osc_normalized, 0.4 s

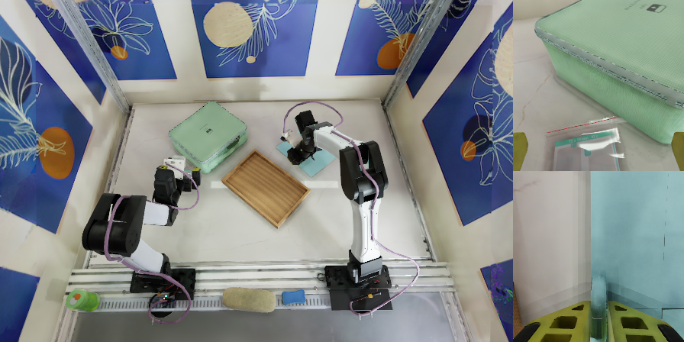R 445 -144 25, 21 25 -95, 65 -76 -6, 8. L 378 277 79, 91 -4 -41, -8 -99 -9, 93. Camera -152 -2 965, 50 1 -86, -2 -100 -2

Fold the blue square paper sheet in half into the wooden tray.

[-0.097, 0.115, 0.748, 0.004, -0.035, 0.037, 1.00, 0.000, 0.000, 0.000, 0.000, 0.000, 0.000, -1.00]
